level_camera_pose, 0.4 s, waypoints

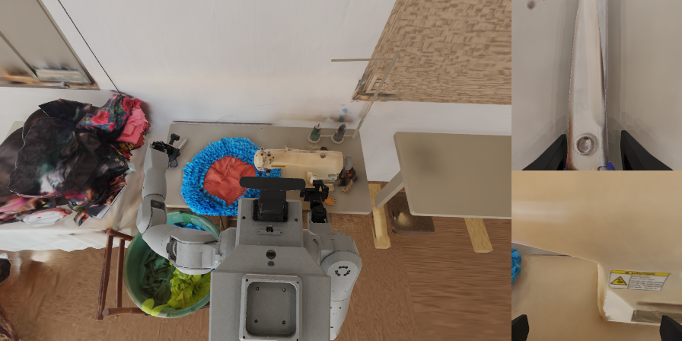R 304 1328 620, 3 38 92, 100 -1 -3, 89. L -455 1456 879, 21 88 41, 89 0 -46, 36. Camera 1474, 1 88 47, 100 -1 0
R576832405503538592600499497089 L386864470521588541589500454036

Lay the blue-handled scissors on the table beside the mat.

L387866470521589541588500453000
